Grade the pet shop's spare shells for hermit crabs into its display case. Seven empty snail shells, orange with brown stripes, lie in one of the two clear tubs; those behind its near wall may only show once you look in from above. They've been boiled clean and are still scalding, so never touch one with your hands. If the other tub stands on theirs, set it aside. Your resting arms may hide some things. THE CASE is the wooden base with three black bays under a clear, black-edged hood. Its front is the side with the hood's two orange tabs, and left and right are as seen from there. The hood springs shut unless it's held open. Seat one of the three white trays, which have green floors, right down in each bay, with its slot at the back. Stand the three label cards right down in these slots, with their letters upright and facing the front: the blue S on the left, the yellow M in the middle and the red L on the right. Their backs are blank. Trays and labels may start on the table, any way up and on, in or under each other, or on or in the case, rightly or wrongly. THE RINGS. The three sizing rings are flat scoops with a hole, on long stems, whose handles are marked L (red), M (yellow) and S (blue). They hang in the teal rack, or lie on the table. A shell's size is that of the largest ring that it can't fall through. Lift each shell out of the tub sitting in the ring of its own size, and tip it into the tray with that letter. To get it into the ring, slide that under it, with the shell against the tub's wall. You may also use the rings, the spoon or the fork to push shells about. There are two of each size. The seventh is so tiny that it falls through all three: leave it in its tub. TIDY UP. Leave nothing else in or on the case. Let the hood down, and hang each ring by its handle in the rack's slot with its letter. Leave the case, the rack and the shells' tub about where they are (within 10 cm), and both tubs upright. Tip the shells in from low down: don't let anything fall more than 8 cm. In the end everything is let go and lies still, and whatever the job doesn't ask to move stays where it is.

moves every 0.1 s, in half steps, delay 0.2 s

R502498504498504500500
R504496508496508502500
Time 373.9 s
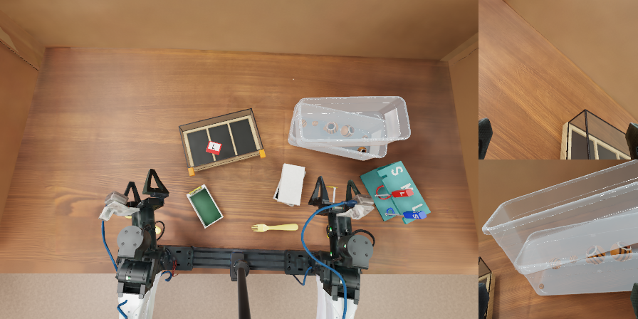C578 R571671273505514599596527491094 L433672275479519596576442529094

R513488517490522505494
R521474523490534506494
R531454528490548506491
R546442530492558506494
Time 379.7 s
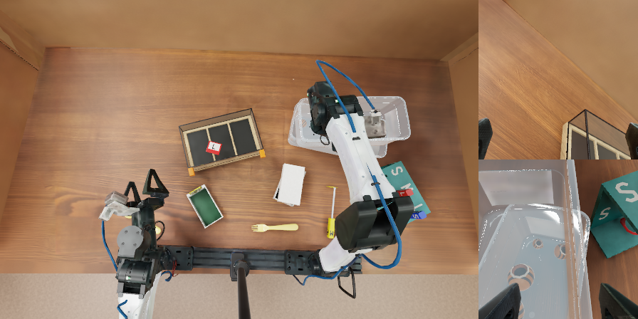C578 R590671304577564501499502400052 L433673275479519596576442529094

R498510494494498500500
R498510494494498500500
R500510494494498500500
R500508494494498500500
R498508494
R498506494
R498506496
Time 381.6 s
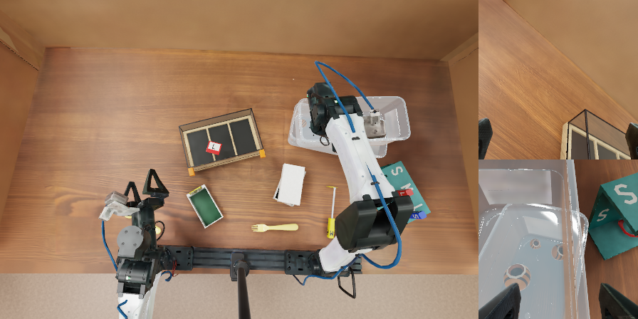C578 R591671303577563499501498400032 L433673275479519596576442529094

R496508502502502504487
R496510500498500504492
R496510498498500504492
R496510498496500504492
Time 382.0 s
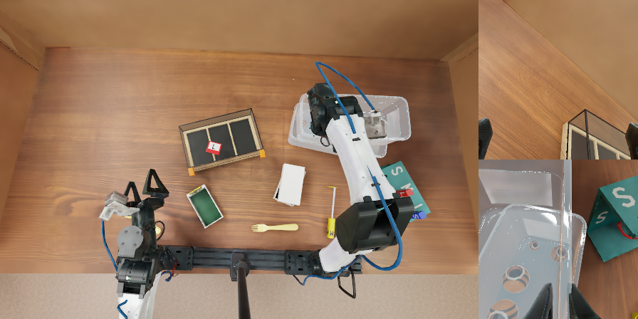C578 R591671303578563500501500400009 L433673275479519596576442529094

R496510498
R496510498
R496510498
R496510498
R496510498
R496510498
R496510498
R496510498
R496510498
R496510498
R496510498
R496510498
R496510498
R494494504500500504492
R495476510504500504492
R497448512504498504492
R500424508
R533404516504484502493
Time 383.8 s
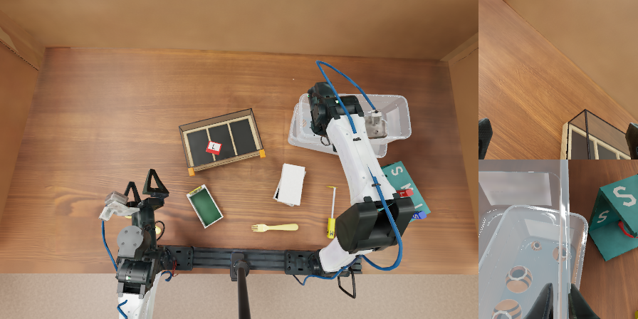C578 R591670303577564500500500400008 L433673275479519596576442529094

R566392529508474500493
R587394526506468496493
R589386518506462494493
R579392512504460494493
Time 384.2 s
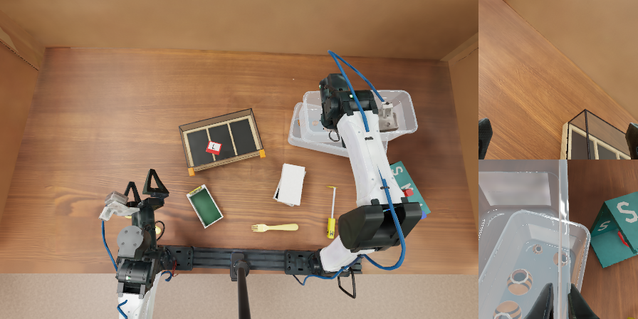C578 R596665306574567502506496400008 L433673275479519596576442529094

R576416506496458494493
R579434508494458494493
R575444508494458494493
R573446510498456494493
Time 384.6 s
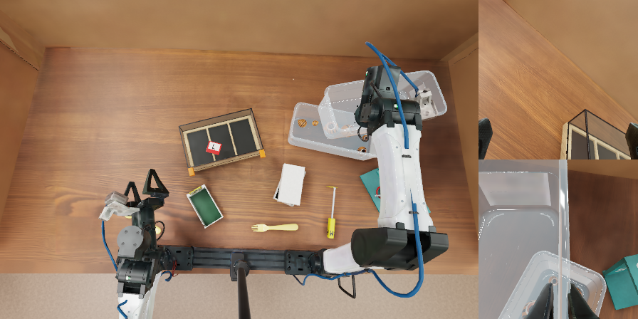C578 R613656311573566518524500403008 L433673275479519596576442529094

R571444514500456494493
R569444515502456496493
R569444517504456496493
R569446521506454496493
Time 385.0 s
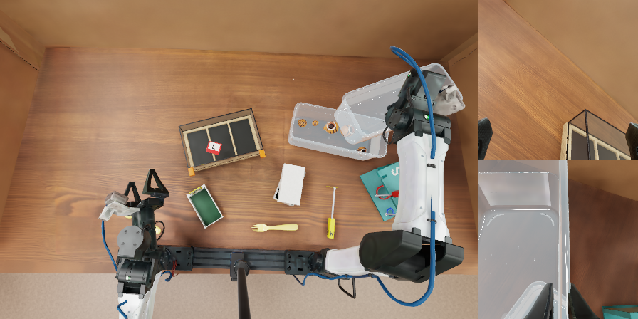C578 R625656313569567527538497408008 L433673275479519596576442529094

R565450525506454496493
R566454533506454496493
R568454543508452496493
R571446548512454495493
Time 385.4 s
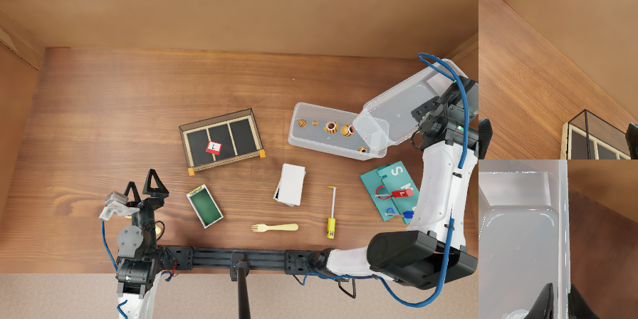C578 R639656313562569537554497416008 L433673275479519596576442529094

R570442546514454493493
R571444548516452493493
R560446545516456493493
R556464541516458493493
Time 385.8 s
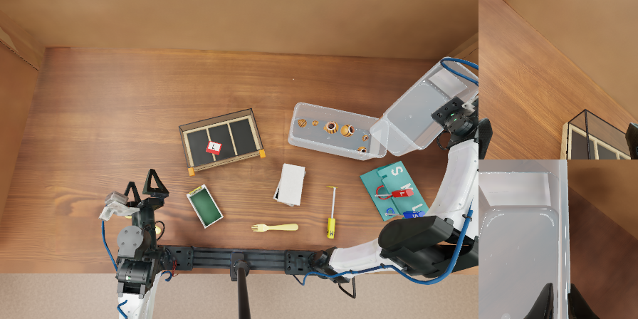C578 R654659318552571548570498428008 L433673275479519596576442529094

R550478540514458493493
R542480536514462491493
R540488534516466491493
R538490534515470489493
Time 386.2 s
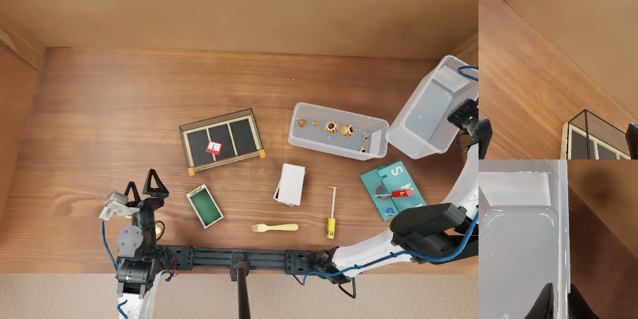C578 R663664320543572555579499439008 L433673275479519596576442529094

R540494536517472489493
R540504534516472491493
R540508530516474491493
R542508530516474491493
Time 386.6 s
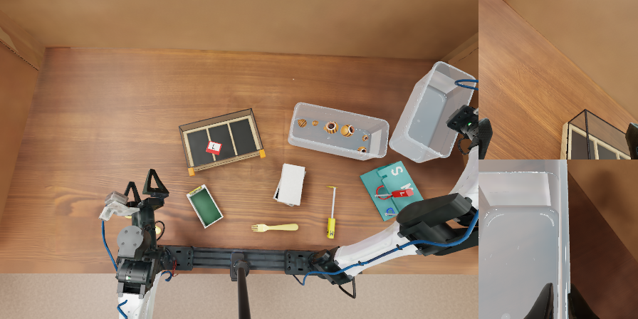C578 R671677323534572560587501450008 L433673275479519596576442529094

R529480529515480489493
R527480529517480489493
R528480531517482487493
R530486531517482489493
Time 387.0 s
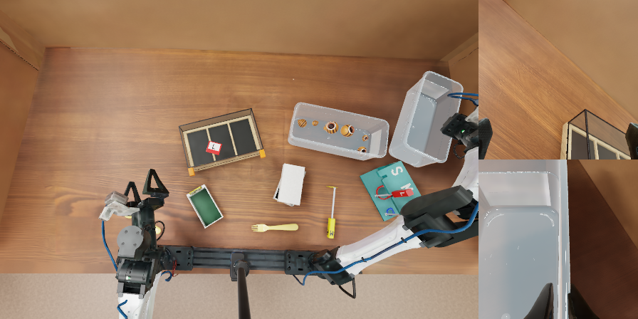C578 R675688324528573563590502457008 L433673275479519596576442529094

R523494523516486491493
R519488521516488491493
R511488517512492493493
R505496514508492496493
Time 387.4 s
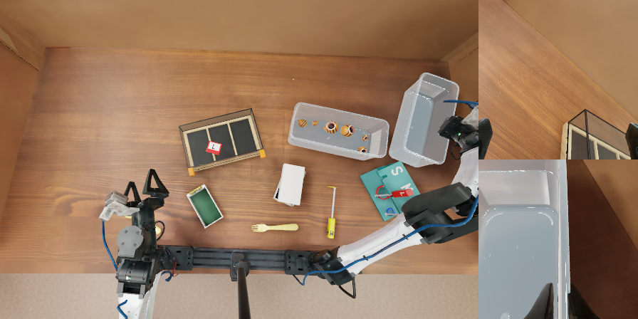C578 R679694326527570567592501461008 L433673275479519596576442529094

R503496510506494496493
R502500508506494498493
R500504506504496498493
R500510506
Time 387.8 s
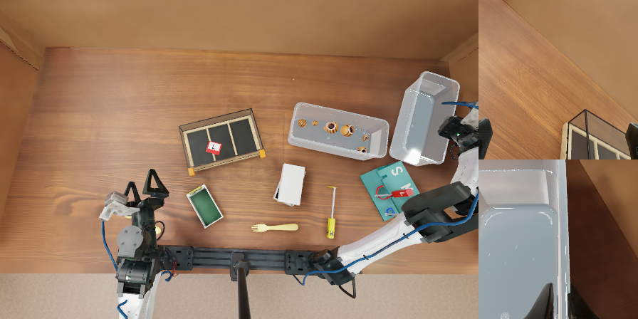C578 R680695327527567569593501463008 L433673275479519596576442529094

R500512504
R500516502
R500518502
R498516502
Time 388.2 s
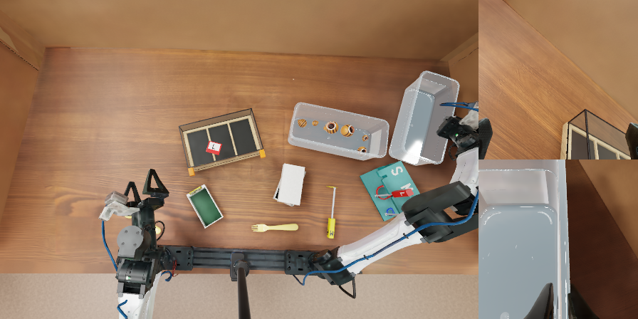C578 R680695327527566570593501463008 L433673275479519596576442529094

R498516502
R498516502
R498516502
R500516500
R500516500
R500516500
R498514500
R498514500
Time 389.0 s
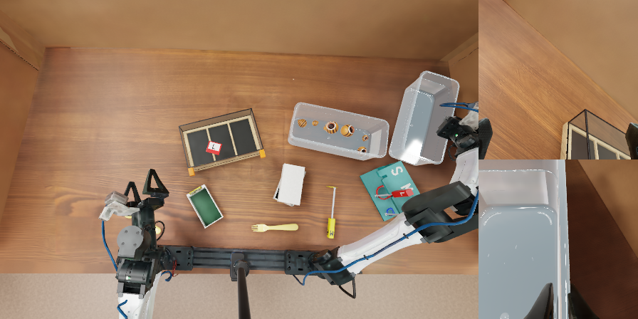C578 R680696327527565571593501463008 L433673275479519596576442529094

R498514498
R500514498
R498512498
R498512498
R498514498
R498512498
R498512498
R498512498
R498512498498498500524
R498512498498498500524
R498510498498500502517
R498506498
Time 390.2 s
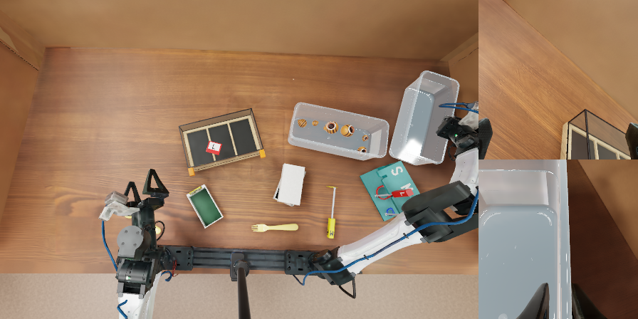C578 R680696328527565571594499465022 L433673275479519596576442529094

R498506498500502506500
R498506498500502506500
R502474502502502504500
R506444506504502500500
R506420508506502498510
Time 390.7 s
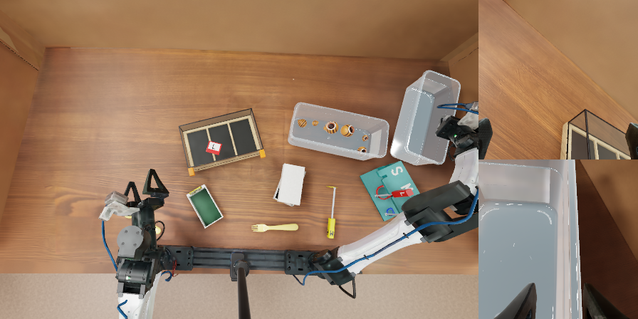C578 R680697328527565571594498466030 L433673275479519596576442529094

R508398510508502494510
R508394510512502491525
R509386512513502485521
R503386510515502485529
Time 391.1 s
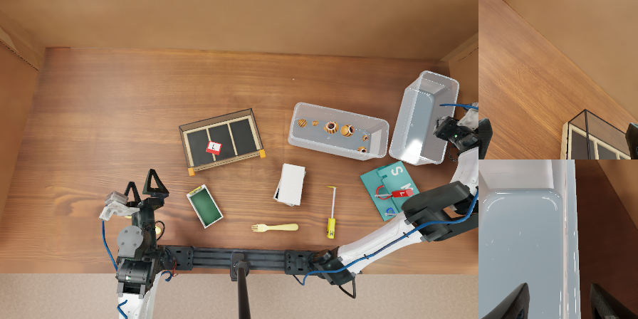C578 R678698326522570567594503465045 L433673275479519596576442529094

R498382504513500485519
R476382495513500487521
R455380488513498487512
R439376487515498485510
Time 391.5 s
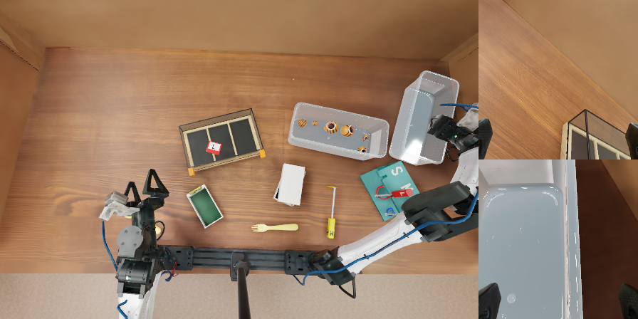C578 R677698325522572566593504464082 L433673275479519596576442529094

R429374490517496483500
R430374494517496481500
R432374493519496481500
R430380494519496481500
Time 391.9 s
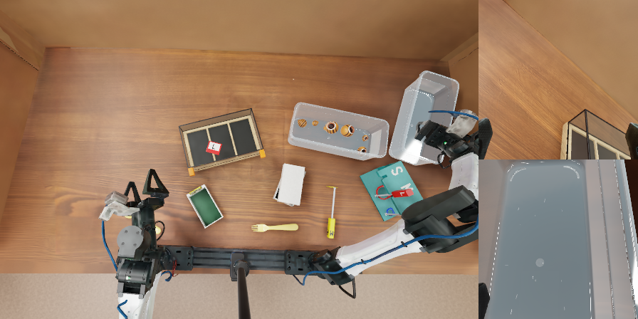C578 R666698319520574564594506465094 L433673275479519596576442529094

R427382492519496483500
R446380501519496481500
R448378501521496481500
R440382499521496481500
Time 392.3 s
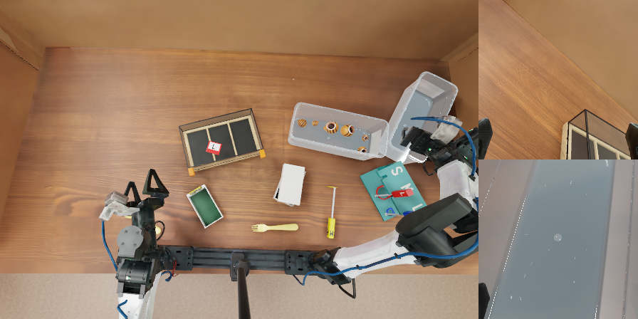C578 R651697313518576563594505467094 L433673275479519596576442529094

R426384496521494483500
R440384505521494483500
R440388505523494483500
R438392501523494483500
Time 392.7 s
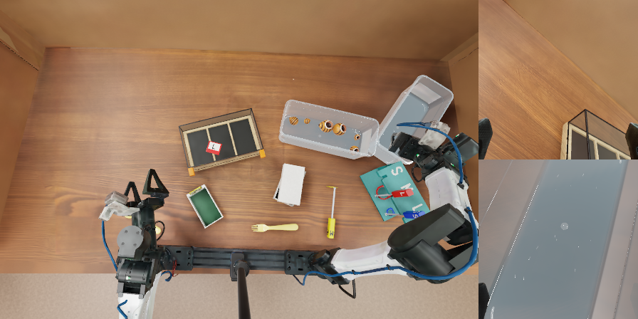C578 R640696308518576562594504468094 L433673275479519596576442529094

R424394496521494485500
R440396505523494485500
R432406503521494487500
R422416500520492491500
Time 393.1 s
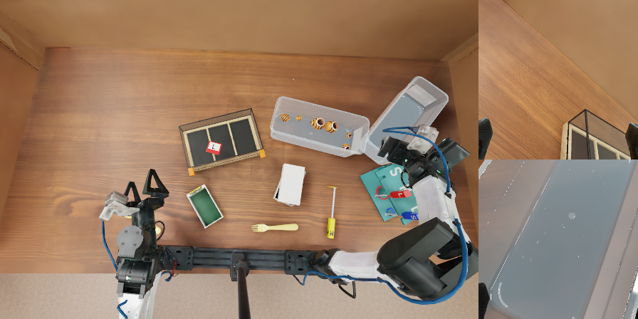C578 R631692304520575563595501468094 L433673275479519596576442529094

R406422493520492493500
R420430500518492495500
R424436496518494497500
R427436490516496495500
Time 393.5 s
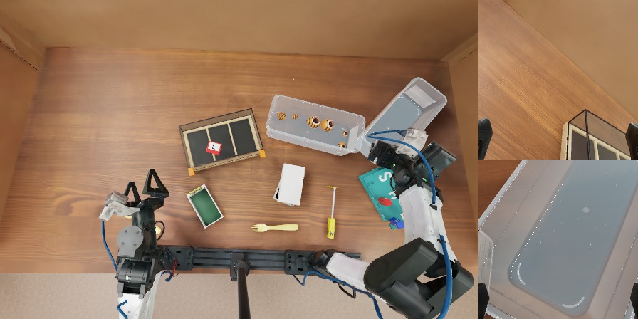C578 R621689301520574564596500471094 L433673275479519596576442529094

R415438480516496495500
R431442487516498495500
R437438487518500495500
R427452480514500499500
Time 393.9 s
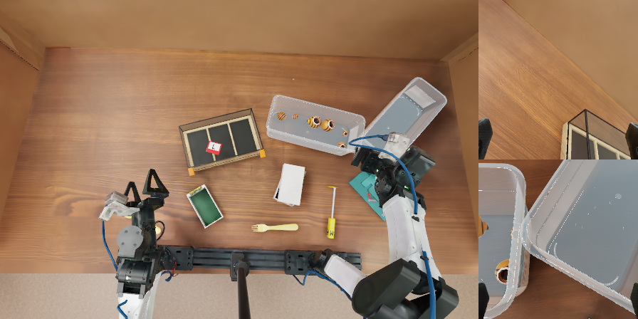C578 R608688298518574565597499474095 L433673275479519596576442529094

R411458474512498501500
R429464480510500503500
R443456481514504499500
R441452481516506497500
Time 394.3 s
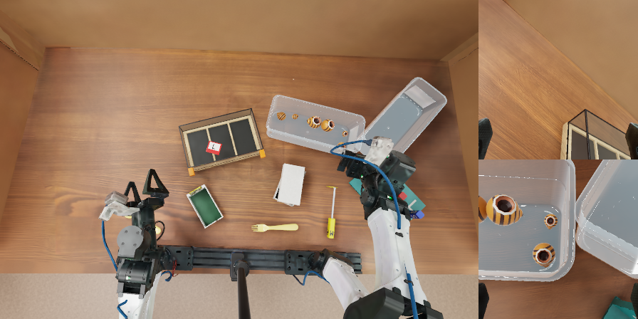C578 R595687294515574565598499478095 L433673275479519596576442529094

R429448476516504497500
R449444487518506497500
R449448487520508499500
R443448487522508497500
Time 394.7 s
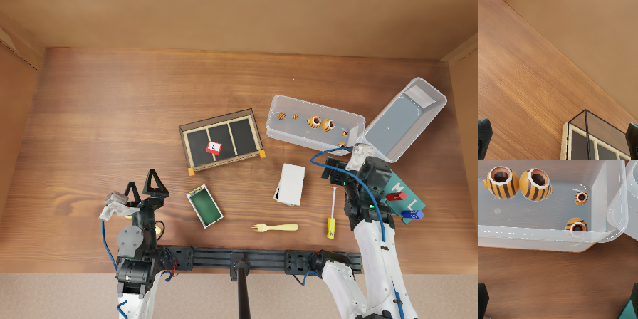C578 R582689288513577563598499480095 L433673275479519596576442529094

R431450483522506497500
R454446492522508499500
R458452492522510501500
R447458489522508501500
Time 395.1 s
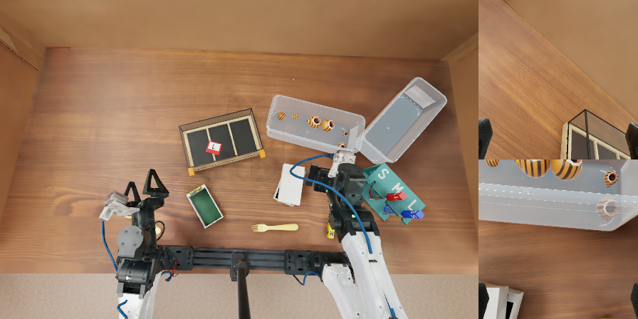C578 R572690284513577562598497482095 L433673275479519596576442529094

R433464483522506503500
R454458492524510503500
R456460494524512505500
R454462496524512507500
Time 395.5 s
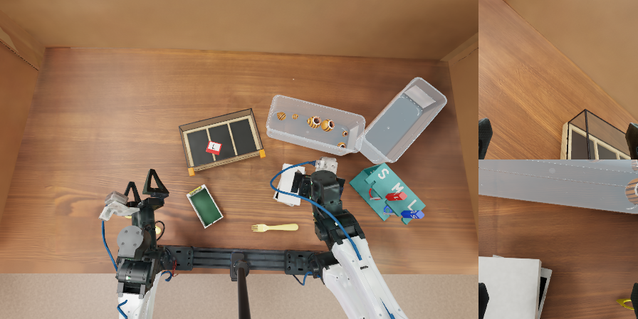C578 R561692279513578561599495485095 L433673275479519596576442529094

R452466494522510507500
R462468498520512507500
R468466502520510509500
R478462507521510511500
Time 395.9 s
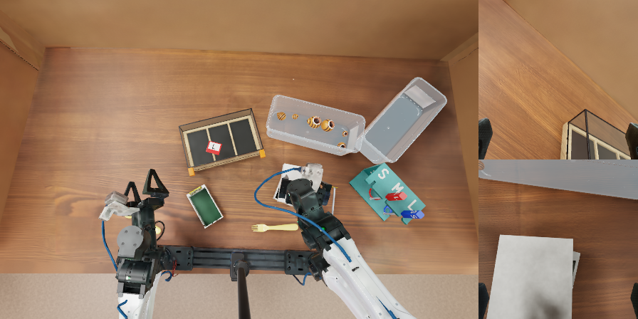C578 R552694275514577562599494485095 L433673275479519596576442529094

R485466511521508511500
R489470513520508509500
R487474513520506509500
R485470517521504511500
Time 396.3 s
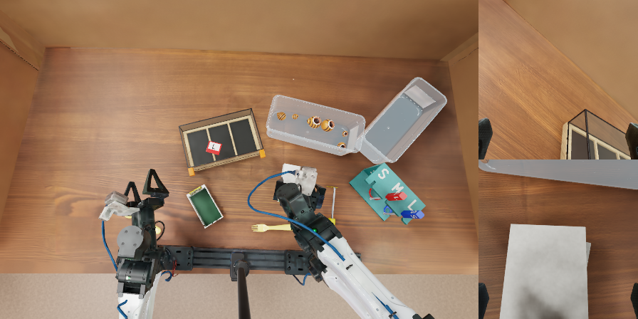C578 R550696273516577562598493483095 L433673275479519596576442529094

R483468519521504511500
R483470519521502511500
R481468519521502511500
R485464519519502511500
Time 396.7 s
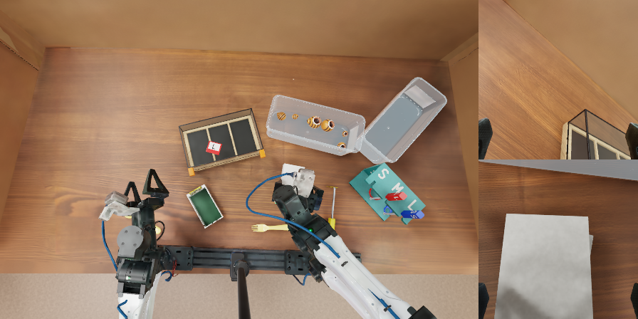C578 R549699273517576562598492482095 L433673275479519596576442529094

R485458521521502513500
R485454523521502513500
R485454521521502513500
R485452523521502513500
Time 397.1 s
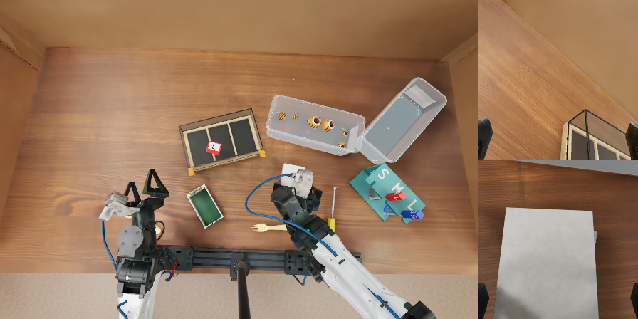C578 R549700272518576562598492482095 L433673275479519596576442529094

R485452523521502511500
R487456519519502511500
R491466516512502507500
R493474512508500506500
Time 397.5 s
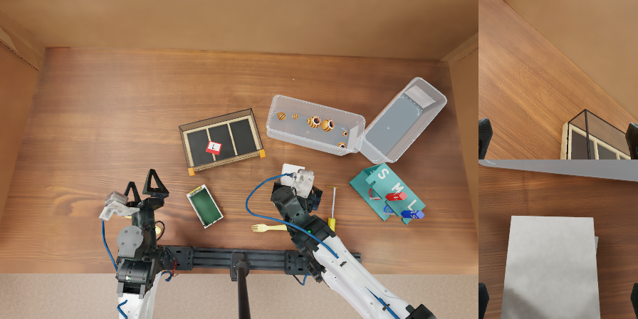C578 R548698273516574565598495481095 L433673275479519596576442529094

R493482510506500504500
R494486508
R494490506
R496496502
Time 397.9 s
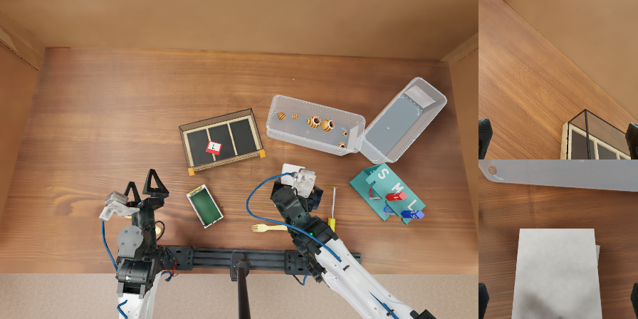C578 R548696274515572568598498481095 L433673275479519596576442529094

R498498502
hold
hold
R502510498
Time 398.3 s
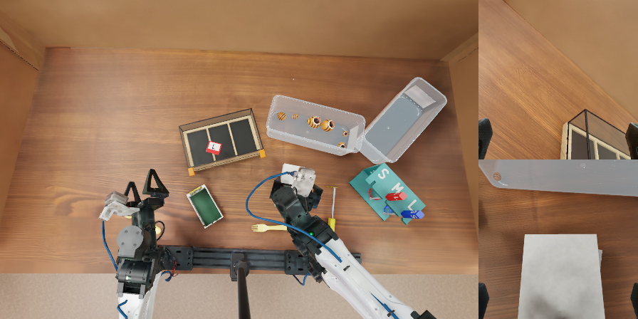C578 R547695275514571569598499481095 L433673275479519596576442529094

R502520496
R504536494
R509552488496498496500
R515558479490498493500
R517556477490498493500
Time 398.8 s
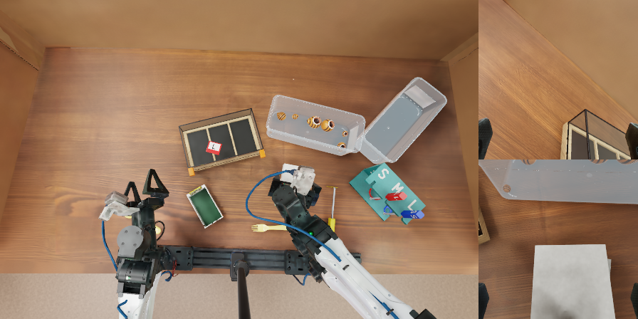C578 R546694277512568572598503481095 L433673275479519596576442529094

R513550481490498493500
R515552479490498493500
R515550479490498493500
R515548479490498493500
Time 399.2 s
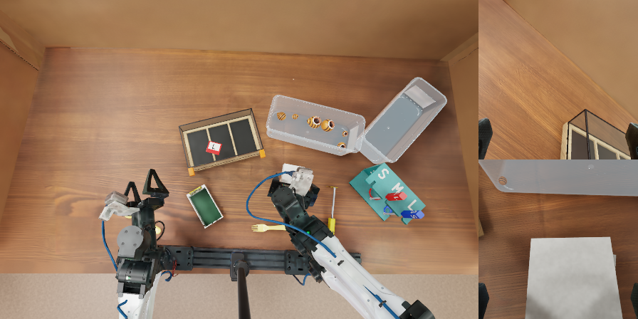C578 R546699277512568572598503481095 L433673275479519596576442529094

R515548479490498493500
R515546479490498493500
R515540479490498493500
R515534479490498493500
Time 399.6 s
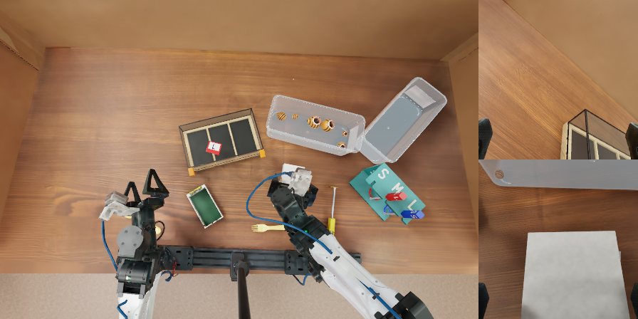C578 R546701277512568572598503481095 L433673275479519596576442529094

R515530479490498493500
R515530479490498493500
R515530479490498493500
R515530479490498493500
R511524483492498494500
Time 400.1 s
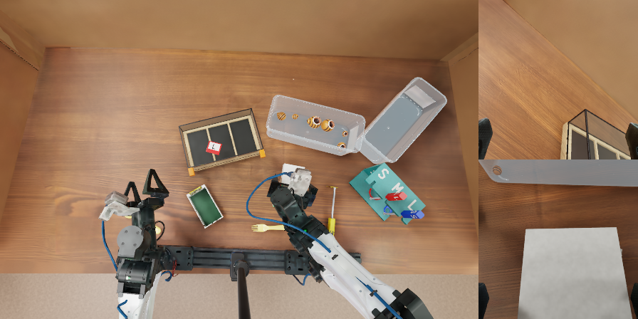C578 R546702277512569572598503481095 L433673275479519596576442529094

R505514490
R504508496
R502504498
R500504498
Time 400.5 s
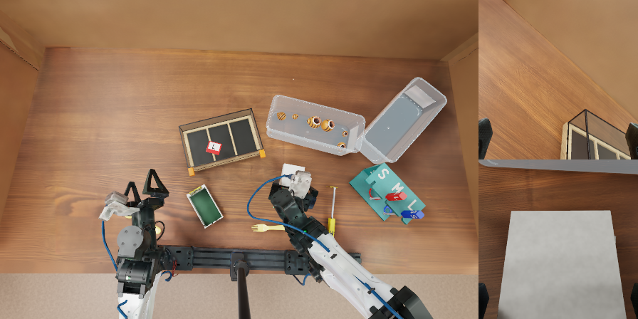C578 R547705275514571569598500481095 L433673275479519596576442529094

hold
R500502500500502500464
R500500500500502500464
R500498500502502500482
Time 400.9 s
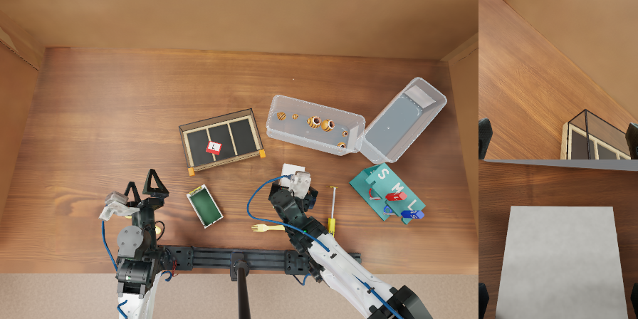C578 R547706274513571569598499482086 L433673275479519596576442529094

R500498502502502500490
R502498502502502500490
R502498502502502500490
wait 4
R494476508504500502490
R489454517506500506490
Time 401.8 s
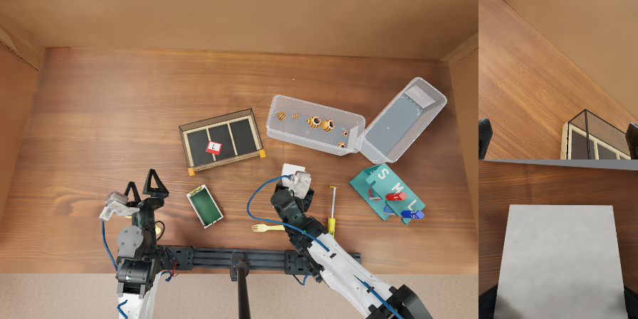C578 R547706274514571569598499481070 L433673275479519596576442529094

R489426515504500506490
R485400515504500508490
R474410509493502514490
R466436502477506519490
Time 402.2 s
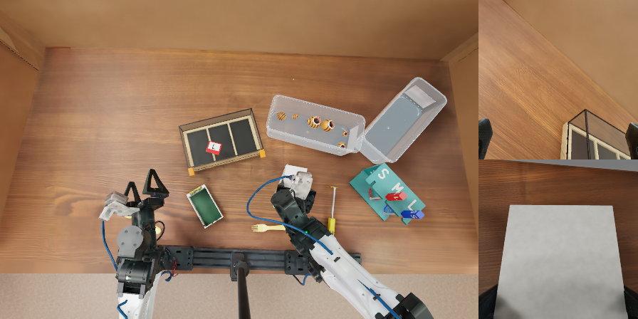C578 R549702273516573566598495481070 L433673275479519596576442529094

R456454496467508526490
R448460497461510530490
R444458497462510534490
R442458497460512536490
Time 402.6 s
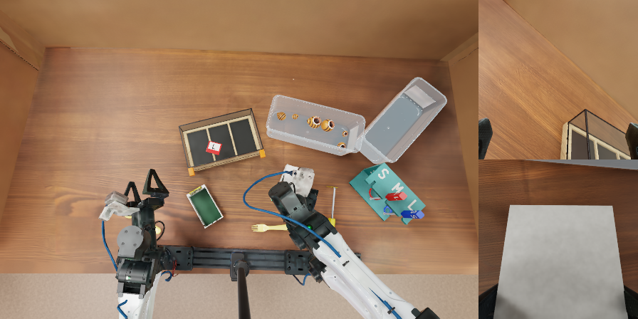C578 R546694270517585550597494478070 L433673275479519596576442529094

R440460493458512536490
R439460491458512534490
R439460491458510534490
R439460489456510534490
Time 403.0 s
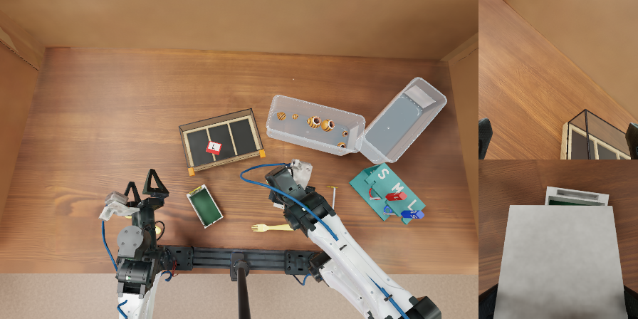C578 R541690268511595529596497472070 L433673275479519596576442529094

R439460489456512534490
R439460487456512534490
R439458487456512534490
R439458487456512536490
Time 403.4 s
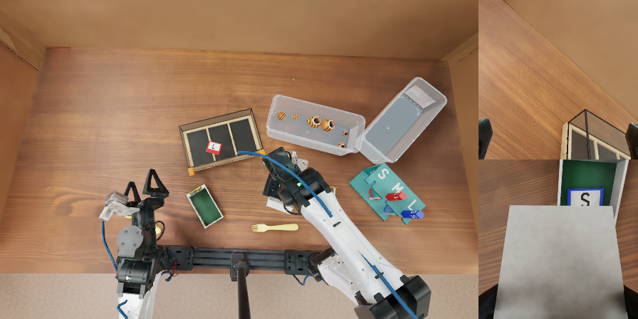C578 R535686266503600503594499467070 L433673275479519596576442529094

R439460487454512536490
R439460487454512534490
R439470487454512534490
R439482487454512536490
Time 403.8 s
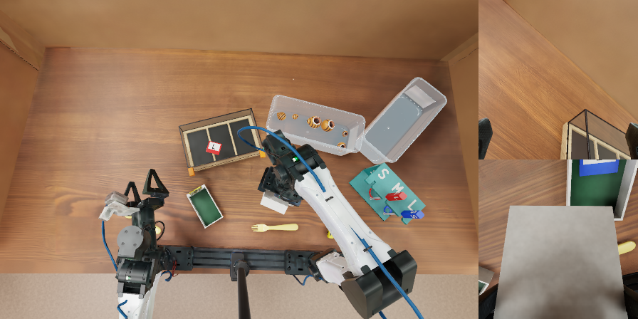C578 R529682263492596474591497460070 L433673275479519596576442529094

R441502485454512536490
R441518485454512536490
R443530487458512534490
R449536487462510532490
